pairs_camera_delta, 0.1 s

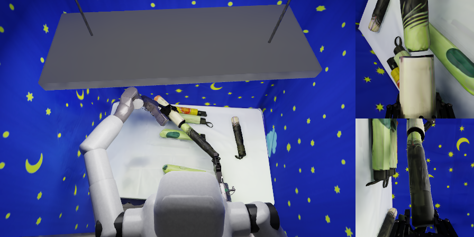R 190 194 1032, -11 -87 47, -2 -47 -88, 38. L -26 -19 1158, 67 32 67, -61 75 26, 56. Camera 1142, -1 -47 -88

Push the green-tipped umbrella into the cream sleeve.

R: position x=-3 y=+1 z=+4 rotation rx=+0.5 ry=+0.3 rz=+2.9 grip=-13 | L: position x=+0 y=+0 z=+0 rotation rx=+0.0 ry=+0.1 rz=-0.1 grip=-15
